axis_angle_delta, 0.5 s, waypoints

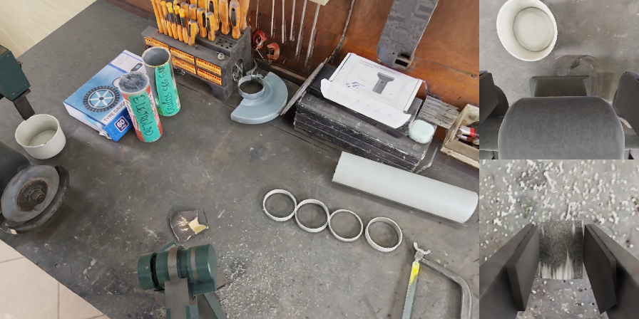R 349 -102 41, 21 -10 -97, -43 -90 0, 29. L 422 423 217, -2 1 -100, 0 -100 -1, 80. Camera 214 -255 813, 47 30 -83, 53 -84 0

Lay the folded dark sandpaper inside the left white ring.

right position: 16.4 -0.6 2.3; rotation: 0.00 0.00 1.00 21.9; gripper: 2.3
left rotation: -0.11 0.99 -0.12 0.1
